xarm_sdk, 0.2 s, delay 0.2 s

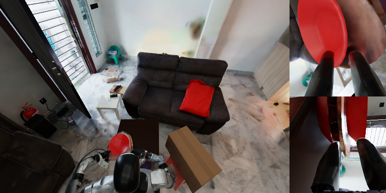R 238 10 823, 45 89 -12, 8 9 99, 22. L 217 204 875, 51 -50 -70, -51 48 -72, 20. Camera -117 -65 1808, 70 -4 -71, -8 -100 -2
right.set_servo_cartesian([237.5, 10.2, 823.4, 96.9, -1.8, 153.0])
right.set_gripper_position(242)
left.set_servo_cartesian([216.9, 204.5, 874.5, -134.3, -0.8, -133.7])
left.set_gripper_position(219)

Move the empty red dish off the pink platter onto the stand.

right.set_servo_cartesian([247.3, 33.3, 814.1, 97.4, -0.3, 153.4])
right.set_gripper_position(243)
left.set_servo_cartesian([232.0, 192.1, 848.9, -135.1, -0.7, -133.1])
left.set_gripper_position(207)
